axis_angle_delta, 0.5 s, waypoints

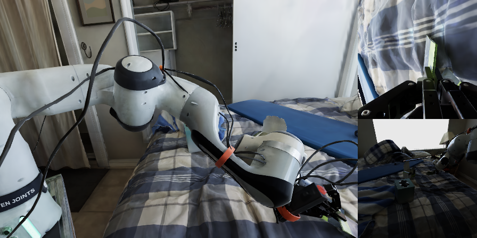R 694 -473 102, 47 -66 -59, -28 52 -81, 6. Camera 125 -553 576, 53 77 -35, 81 -59 -8

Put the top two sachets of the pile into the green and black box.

position: -0.1 2.6 5.5; rotation: 0.40 0.87 0.28 5.9; gripper: 0.0
